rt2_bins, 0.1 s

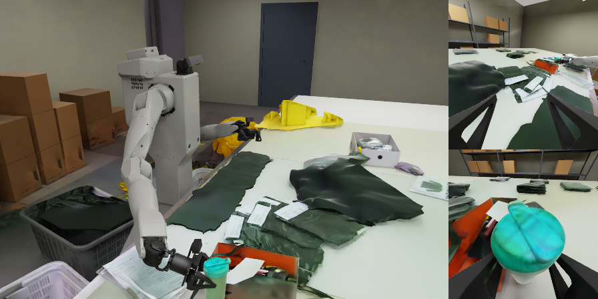R 600 -845 129, 94 17 -31, 17 -98 0, 68. L 450 130 271, 64 -77 -8, -76 -64 11, 89. Camera 928 -1651 881, -32 88 -34, 94 34 0

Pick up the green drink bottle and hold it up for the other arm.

0 124 128 137 128 129 130 177 128 128 128 128 128 128 1
